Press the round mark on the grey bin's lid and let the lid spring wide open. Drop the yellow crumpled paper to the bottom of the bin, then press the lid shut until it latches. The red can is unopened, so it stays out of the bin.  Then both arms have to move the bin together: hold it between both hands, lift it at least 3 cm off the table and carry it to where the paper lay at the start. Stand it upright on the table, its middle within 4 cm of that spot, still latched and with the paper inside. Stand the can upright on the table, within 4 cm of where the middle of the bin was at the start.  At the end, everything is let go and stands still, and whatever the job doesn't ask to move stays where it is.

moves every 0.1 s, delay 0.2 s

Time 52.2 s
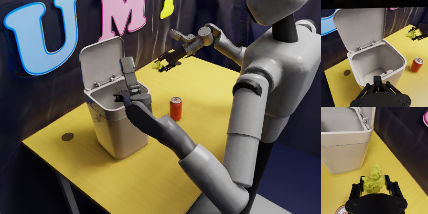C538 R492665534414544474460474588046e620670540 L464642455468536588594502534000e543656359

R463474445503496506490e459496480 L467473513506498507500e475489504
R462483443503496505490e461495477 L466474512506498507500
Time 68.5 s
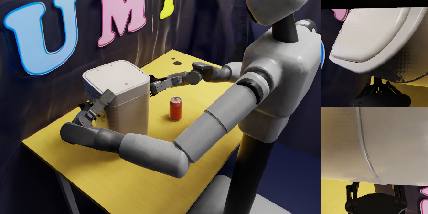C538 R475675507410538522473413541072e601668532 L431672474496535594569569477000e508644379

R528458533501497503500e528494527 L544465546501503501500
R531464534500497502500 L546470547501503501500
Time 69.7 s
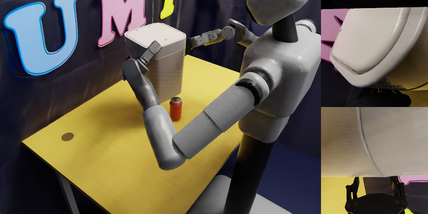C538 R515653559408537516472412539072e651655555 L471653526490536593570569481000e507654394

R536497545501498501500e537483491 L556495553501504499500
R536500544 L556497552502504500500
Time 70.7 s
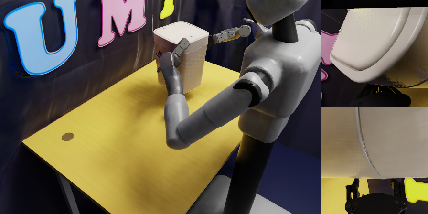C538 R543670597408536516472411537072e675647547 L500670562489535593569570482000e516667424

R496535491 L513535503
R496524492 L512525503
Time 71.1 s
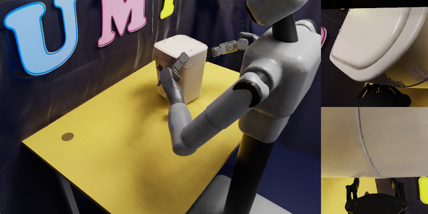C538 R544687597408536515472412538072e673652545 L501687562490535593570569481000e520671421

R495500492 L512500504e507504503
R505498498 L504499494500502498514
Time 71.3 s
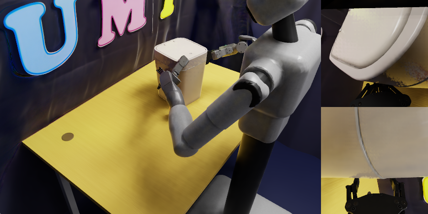C538 R544690597408536516472412538072e672654544 L501690562490535593570569482000e521671421

R514498506 L497500485500501498506
R526495510 L504504467499494490520
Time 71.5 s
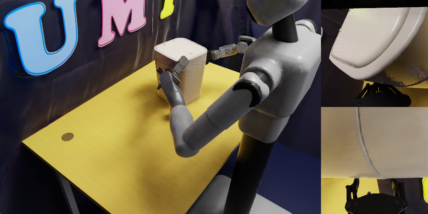C538 R544690597408535515472412538072e672654544 L501690562490535593570569482001e522672421

R535493512 L512511451496486482516
R540492507 L523515445496483477533
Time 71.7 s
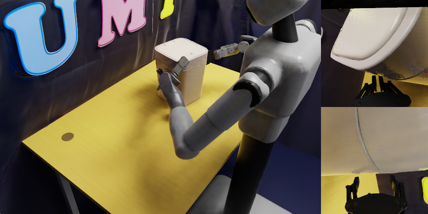C538 R547689597407534513473412538072e674653543 L501689558491535593572567482008e523673417

R540491504 L526515446496482475524
R536492503 L527518451495481475528
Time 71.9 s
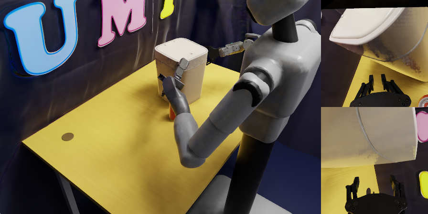C538 R554687600407534513473412538072e678649543 L504692548486540591583555489024e528676410

R532493502 L526519456495481475517e559516481
R518497501 L527520462496482475520e563513488
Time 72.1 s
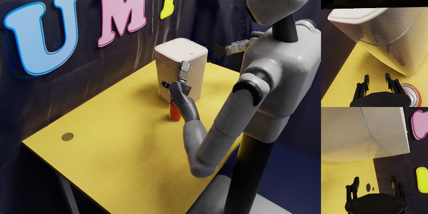C538 R562685600407534513473412538072e683645541 L509696537481546587592539499044e537679403

R506500500 L525522464496481475513
L520517472497485481512
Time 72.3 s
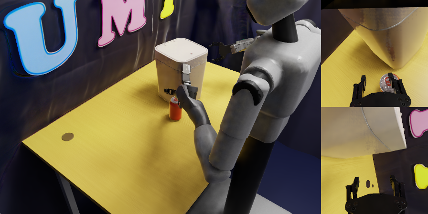C538 R567683601407534513473412538072e686643539 L514700529478552582597523511057e548682400

L515512480498490486506
L507506490499495493500
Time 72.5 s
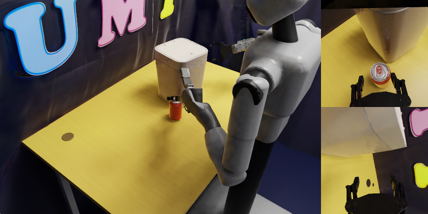C538 R568683601407535513472412538072e686643538 L518704523477558578597508523067e559683399

L502502496
hold
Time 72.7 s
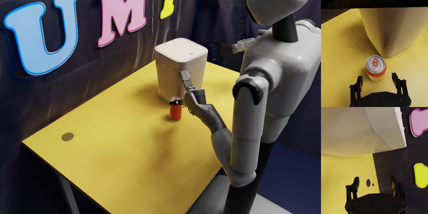C538 R568683601407535513472412538072e686643538 L521706519478561576596500528071e565683399

hold
hold
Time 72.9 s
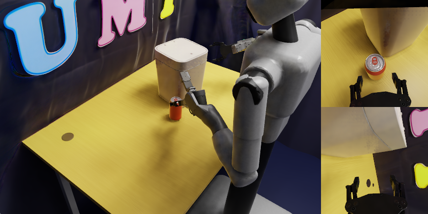C538 R568683601407535513472412538072e686643538 L521706519477561576596499529071e566683399

hold
L497509508
L494519517
L492522522
L493520522
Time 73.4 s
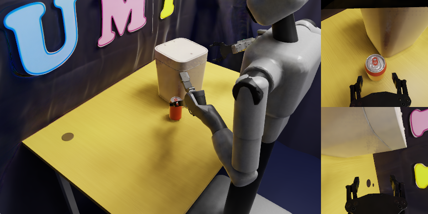C538 R568683601407535513472412538072e686643538 L520709521477561576596499529071e566684400

L494517520
L495515519
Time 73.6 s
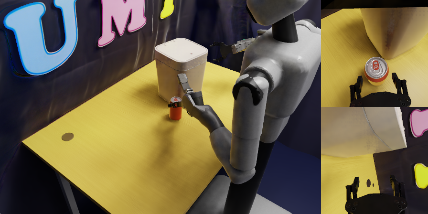C538 R568683601407535513472412538072e686643538 L519713525477561576596499529071e565684403

L497509512500500500479e489501507
L498503505500500500479e489500500
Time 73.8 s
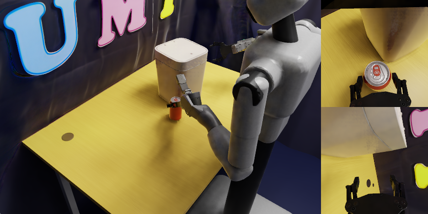C538 R568683601407535513472412538072e686643538 L518716529477561576596499529071e564685407

L499501500500501501485
L499501500500500501486
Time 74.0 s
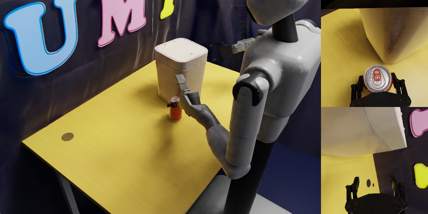C538 R568683601407535513472412538072e686643538 L517717531477561576596498530065e562685408

L500492498500500500487
L500483497
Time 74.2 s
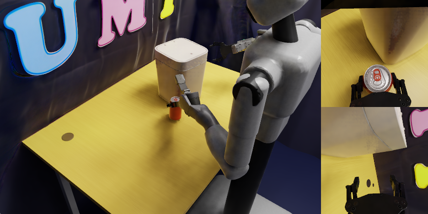C538 R568683601407535513472412538072e686643538 L517717531477561576596499529064e561685408

L499478497
L498479497
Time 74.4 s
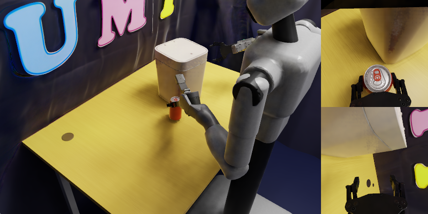C538 R568683601407535513472412538072e686643538 L517716530477561576596499529064e561685408

L499487498
L499494500
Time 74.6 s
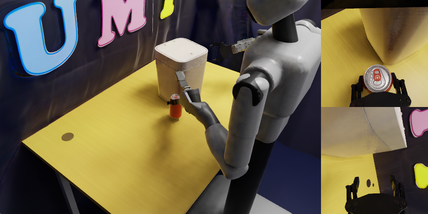C538 R568683601407535513472412538072e686643538 L517712530478561576596499529064e560685408

Le495500498
hold
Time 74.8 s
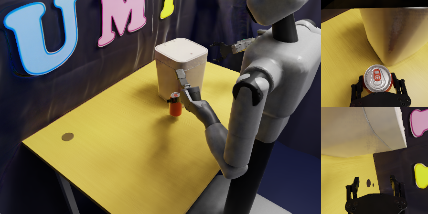C538 R568683601407535513472412538072e686643538 L517710529477561576596499529064e560685408

hold
hold
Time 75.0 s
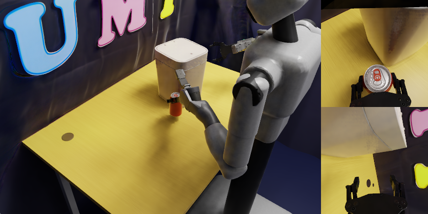C538 R568683601407535513472412538072e686643538 L517710529478561576596498529064e560685407

hold
hold
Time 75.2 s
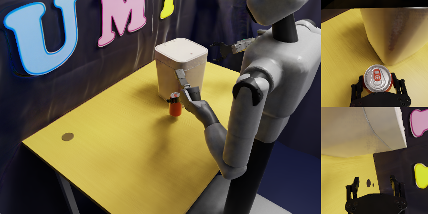C538 R568683601407535513472412538072e686643538 L517710529477561576596499529064e559685407

L488500492500498500490
L475500484500497500490
L459500474500494501490
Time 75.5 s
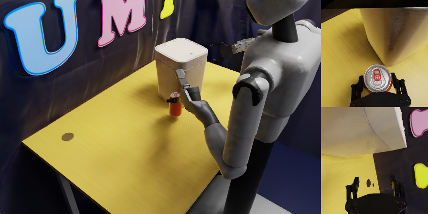C538 R568683601407535513472412538072e686643538 L516709529477561576596499530064e559685407

L450499469500493501490
L447499467500492500490
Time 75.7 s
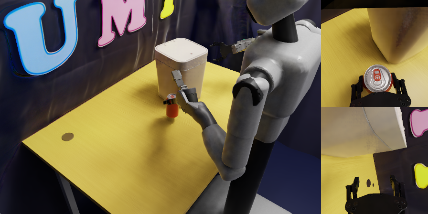C538 R568683601407535513472412538072e686643538 L510709525475561575595499532064e557684405

L446499467500492500490
L446499467500492500490
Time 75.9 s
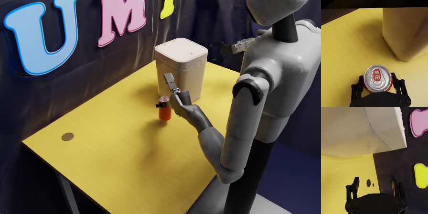C538 R568683601407535513472412538072e686643538 L501709519472561574593499537064e555684402

L445500466499492501490
L445499466499492501490
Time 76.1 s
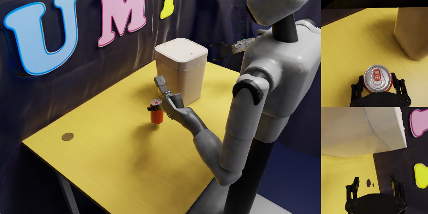C538 R568683601407535513472412538072e686643538 L490709513468561573591498541064e553683399

L446499466500493500490
L446499466500492500490
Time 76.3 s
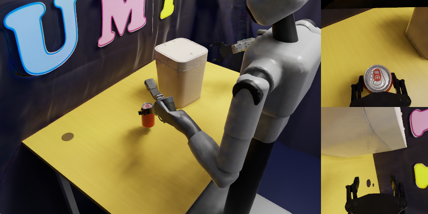C538 R568683601407535513472412538072e686643538 L480709506464561570589499546064e550682397

L445500466500492501490
L455511473500495501490
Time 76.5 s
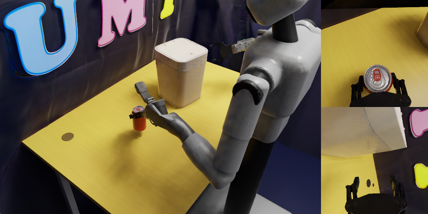C538 R568683601407535513472412538072e686643538 L469709499461561569586499550064e546681396

L464522477500497500490
L481526486
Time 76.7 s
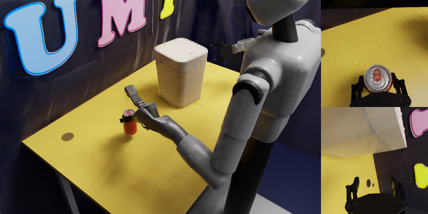C538 R568683601407535513472412538072e686643538 L459709494457561567584499554064e543680395

L491523492
L498513498499500500514
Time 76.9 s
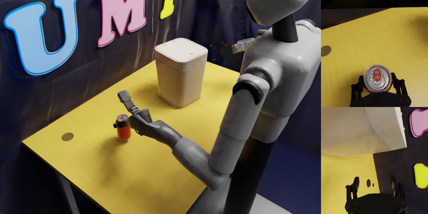C538 R568683601407535513472412538072e686643538 L453714490456561567583499555064e541679394

L500506499499500500509
L501503500500500499507
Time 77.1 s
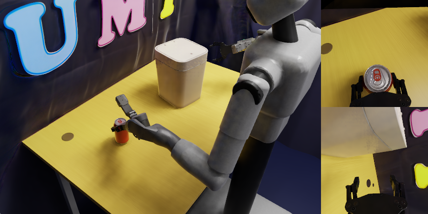C538 R568683601407535513472412538072e686643538 L452717489456561566583499556065e541679393

L500502500
L505494491
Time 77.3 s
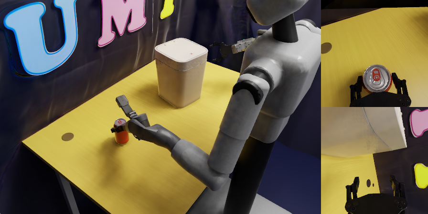C538 R568683601407535513472412538072e686643538 L452717489456561566583500555071e541679393

L511485482
L518475471
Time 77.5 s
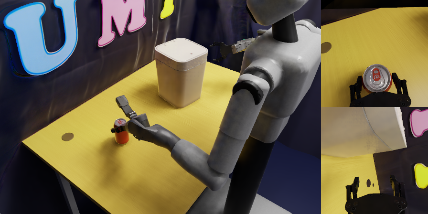C538 R568683601407535513472412538072e686643538 L452717488457561566583499556071e542679393

L522469466
L519473469
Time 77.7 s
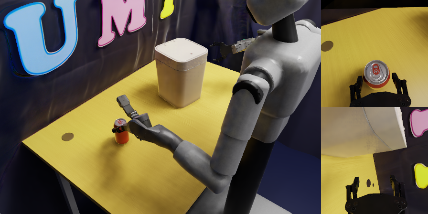C538 R568683601407535513472412538072e686643538 L455713484457561566583499556071e544678389

L515479476
L509490487
